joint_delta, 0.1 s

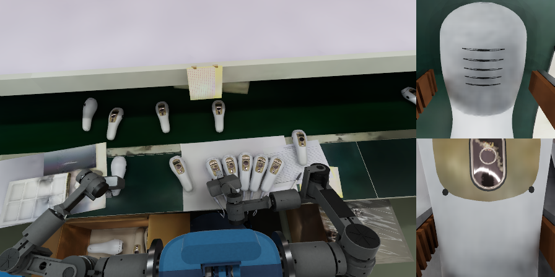R joints -34 93 -94 -156 -88 -99, 359 -34 29, 51 14 -85, 25 -97 -1, 51. L joints 6 13 -116 -81 79 140, 351 462 38, 14 1 -99, -1 100 1, 62. Camera 22 14 1124, 46 -1 -89, -6 -100 -2

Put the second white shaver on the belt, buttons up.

R500501502500500500458 L500500500500500500498
